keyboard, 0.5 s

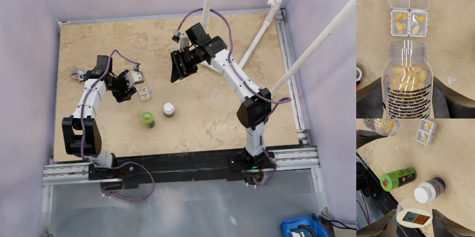R -14 1005 454, -69 72 -4, 61 62 49, 39. L -226 1118 434, 51 84 19, 35 -1 -93, 51. Camera 1215, -1 96 27, 100 1 0

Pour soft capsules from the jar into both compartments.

R> x39 L> d64 r15 w6 i11 e2 l15 x41
